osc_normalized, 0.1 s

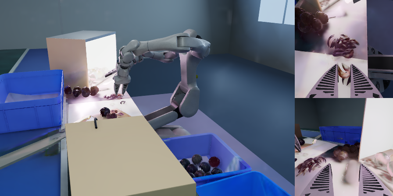R 539 -253 95, 84 43 -34, 45 -89 -1, 84. L 547 72 67, 4 -47 -88, -100 -8 0, 37. Camera 954 1751 657, -32 -88 -34, -94 34 0

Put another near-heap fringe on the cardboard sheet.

[0.000, 0.000, 0.000, 0.000, 0.000, 0.000, -0.43, 0.004, 0.047, -0.004, 0.001, 0.003, 0.040, 0.41]
